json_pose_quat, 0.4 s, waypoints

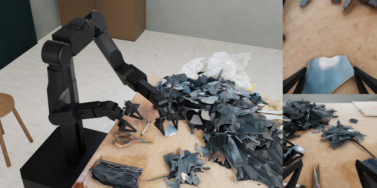R 440 -226 162, 93 2 -38, 1 -100 -1, 99. L 570 -56 17, 48 -37 -80, -63 -78 -1, 84. Camera 898 -1474 1257, -27 78 -56, 94 33 0
{"right": {"position": [0.440, -0.226, 0.162], "rotation": [0.009, -0.830, -0.001, -0.558], "gripper": 0.099}, "left": {"position": [0.570, -0.056, 0.017], "rotation": [0.100, 0.893, -0.319, 0.302], "gripper": 0.084}}

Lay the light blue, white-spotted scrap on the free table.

{"left": {"position": [0.574, -0.051, 0.022], "rotation": [0.095, 0.891, -0.316, 0.312], "gripper": 0.079}}
